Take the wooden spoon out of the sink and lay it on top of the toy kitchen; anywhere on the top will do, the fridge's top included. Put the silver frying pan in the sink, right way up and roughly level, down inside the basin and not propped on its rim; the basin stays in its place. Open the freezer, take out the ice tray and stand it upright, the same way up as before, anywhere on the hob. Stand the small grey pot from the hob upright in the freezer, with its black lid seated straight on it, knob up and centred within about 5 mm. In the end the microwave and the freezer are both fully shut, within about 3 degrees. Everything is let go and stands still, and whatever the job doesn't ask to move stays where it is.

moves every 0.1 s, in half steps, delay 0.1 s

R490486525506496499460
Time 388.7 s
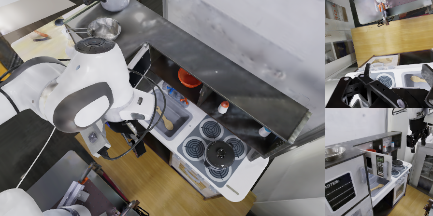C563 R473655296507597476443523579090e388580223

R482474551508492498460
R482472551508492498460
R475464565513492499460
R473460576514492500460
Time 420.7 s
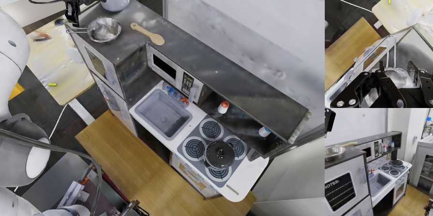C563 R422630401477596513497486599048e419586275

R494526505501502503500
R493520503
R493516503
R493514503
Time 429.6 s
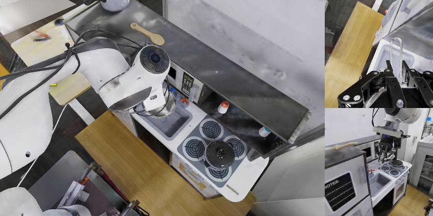C563 R472673350477593529535481591023e410577246

R518568524
R518572527503498502490
R517576531
R519584532504498501490
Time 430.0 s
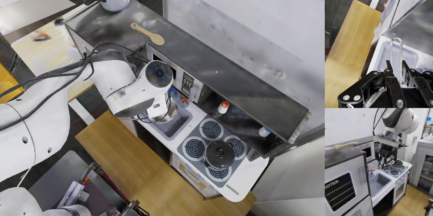C563 R475686351477592531540480590023e415578251

R516572530
R514576533504496501490
R512578535504498501490
R513586538
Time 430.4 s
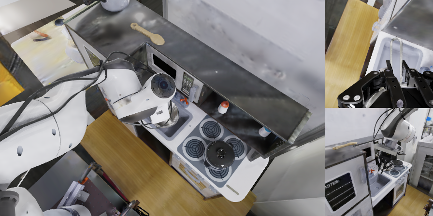C563 R478698352478592533543479588023e421580256

R509572537504496501490
R508576542504496501490
R510578546504496501490
R514586551504498501490
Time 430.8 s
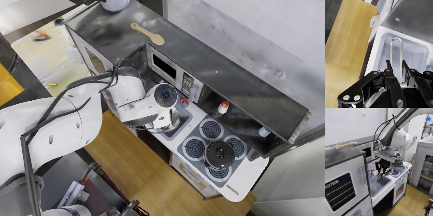C563 R480710353478591534546479586023e427583261

R509570550504496501490
R514570565503494502490
R516568579502494501490
R516564586502494501490
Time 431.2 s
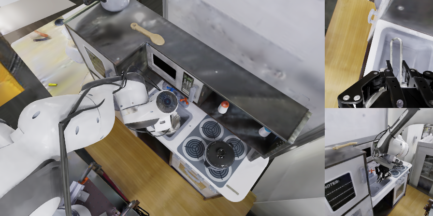C563 R482720356479592534549479585023e433587267

R513570584
R509574579501494503490
R505576564
R503578553
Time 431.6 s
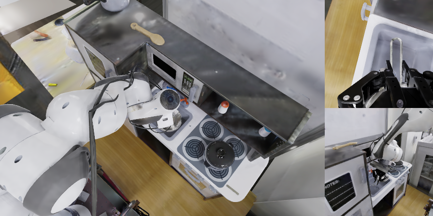C563 R484728361479592534549480585023e439592274

R500574546
R498566542502494501490
R496554541504492501490
R496538538504492501490
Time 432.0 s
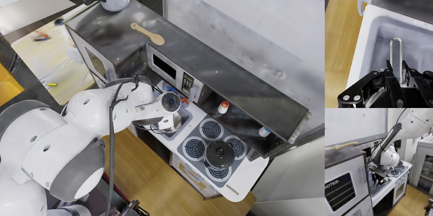C563 R484739364478592533550482585023e444598279

R498534535504492501490
R497532532504492501490
R497530532506492499490
R497532529506490499490
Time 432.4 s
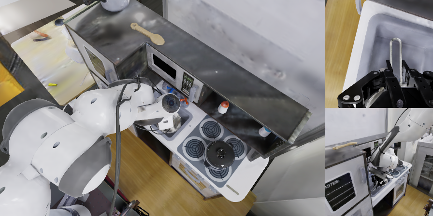C563 R484743364478592533550482584023e446601281

R499532530506490499490
R499530530504492501490
R499528530504492501490
R499522530504492501490
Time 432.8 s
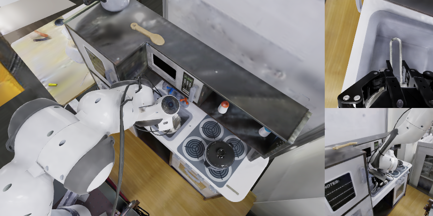C563 R484746364478592533550482585023e447602282

R499518530504492501490
R499514530506492499490
R500510529506492499490
R500510529506492499490
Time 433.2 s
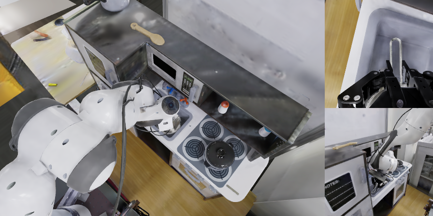C563 R484747364478592533550482585023e448603282

R498510528506492499490
R496508527504492501490
R495508521503494502490
R498504513
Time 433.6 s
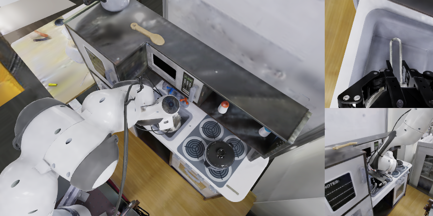C563 R484747367478592533547480586023e448604283

R499500504
R498496499
R498494496
R496494495
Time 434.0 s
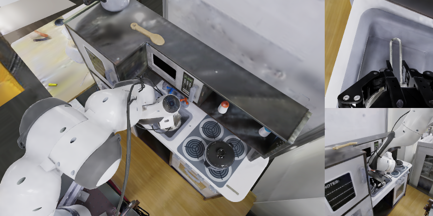C563 R484749368478591534547479586023e449606284

R496494495
R496494495
R498494496
R498494496
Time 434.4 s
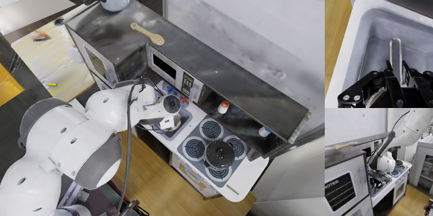C563 R484749368477591534547480586023e449606284

R498494496
R498494496
R498496496
R498498496
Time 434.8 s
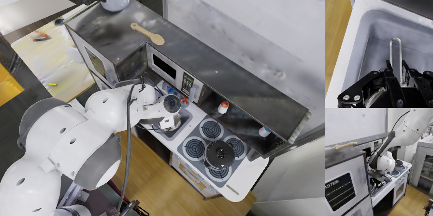C563 R484748368476591534547480586023e449606284

R497500493
R497502493
R499502494
hold
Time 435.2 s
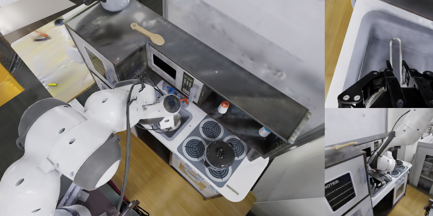C563 R484748368476591534547480586023e449605284

hold
hold
hold
R500500500499500497514
R500500500499500497511
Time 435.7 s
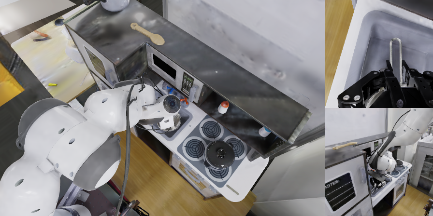C563 R484748368476591534547480586023e449605283

R500474500499500497511
R502446501499500497507
R499420494499498497500
R493402486499494497500
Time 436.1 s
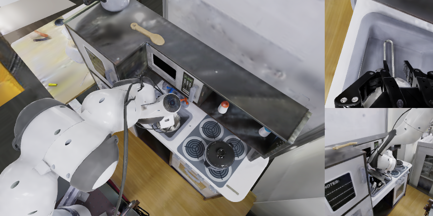C563 R485742369478591535546478586034e446602281

R484390460501482491511
R478386439503470485511
R465394430501460481511
R455402428499456477500
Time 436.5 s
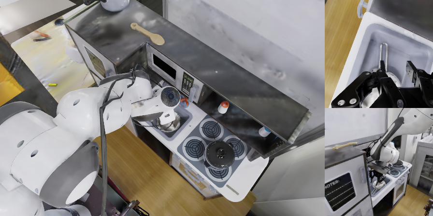C563 R483726364479592534533473590045e438592273

R446412437497454476500
R440422447495454475500
R434428458495454472500
R432432465493456471500
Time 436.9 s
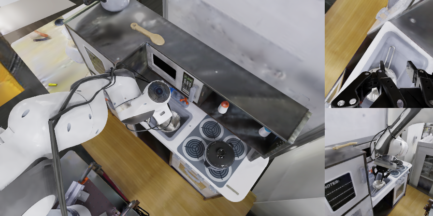C563 R476713355484595529508472596045e426583263

R428434470494456469500
R429434473495456468500
R429432476498456467500
R431432477498456467500
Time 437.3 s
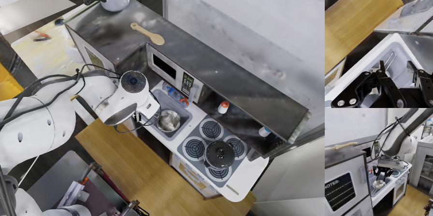C563 R466704351493597523482476596045e414579254

R432430483501456467500
R434430487502458465500
R436428495504456466500
R437426500505456467500
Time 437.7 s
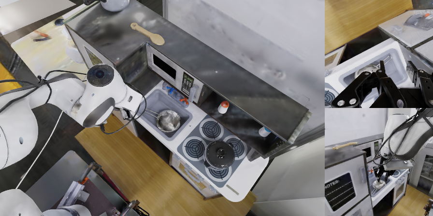C563 R455695348504597522458482589045e402577243

R440424510508456467500
R442422518508456467500
R444420532510456468500
R445420545510454468500
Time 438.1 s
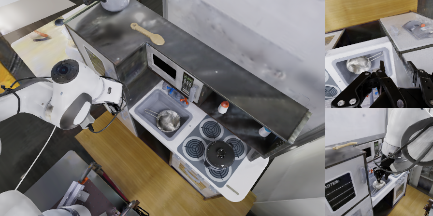C563 R446685349515595526438489577045e393578234

R448418559511454469500
R448418569510454471500
R466428578510460475500
R481438581510468482500
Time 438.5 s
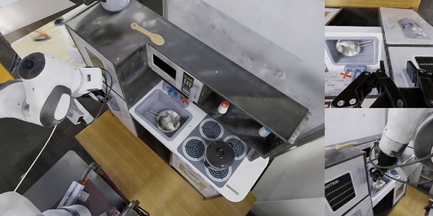C563 R440676355522592533423496563045e388579229

R495452579509474487500
R501466566507482493500
R506482562504488498500
R512490561503492499500
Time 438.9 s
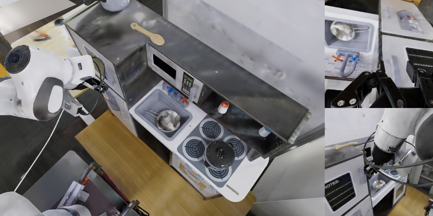C563 R439670361525589538416501554045e388579230

R516494559502494501500
R518494558
R519494557
R519492554
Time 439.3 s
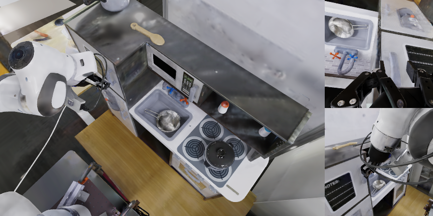C563 R440670364525589538415501553045e390579232

R517492553504496501500
R517492550504496501500
R513492545
R509492540
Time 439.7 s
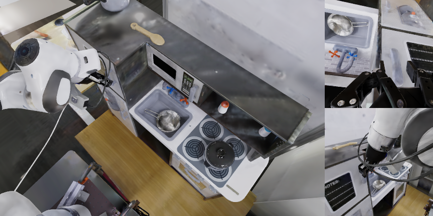C563 R442671366525589538415501552045e392578235

R506490538
R504490537
R505492532
R504498522
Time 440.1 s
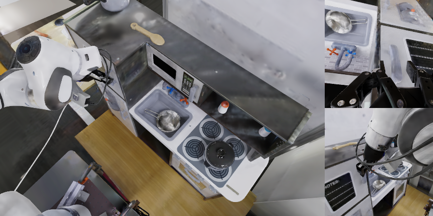C563 R443669370525588540414501552045e394578237

R504500512
hold
hold
R497498493
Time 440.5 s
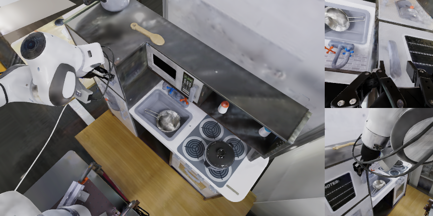C563 R443670372524589540414500551045e395577239

R497496493
R497496493
R497498493
R497498493
R497498493
R497496493
R497498493
R497500493
R499502494
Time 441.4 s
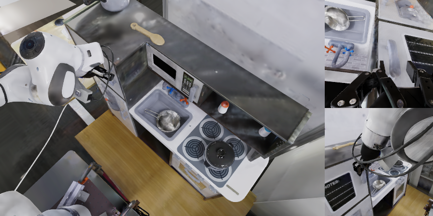C563 R443669372524588540414500551045e395577239

R499502494
hold
hold
hold
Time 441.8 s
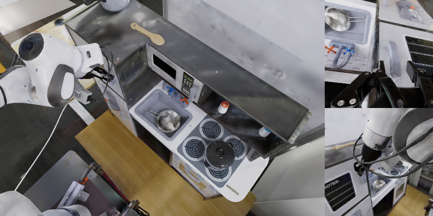C563 R443669371524588540414501551045e395577238

hold
hold
R499500502500500500460
R499500502500500500460
R499500502500500500460
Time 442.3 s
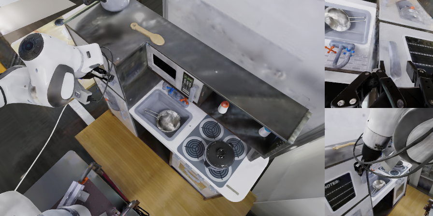C563 R443669371524588540414501551030e395577238

R499500502500500500470
R499500502500500500479
R501500503500500500479
R501500503500500500479
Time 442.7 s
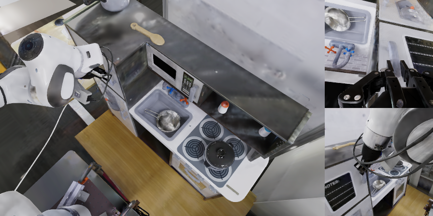C563 R443669371524588540414500551021e394578238

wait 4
R487500491500508500490
R472500481500516500490
R457500471500524500490
R447500464502528501490
R443500463502530501490
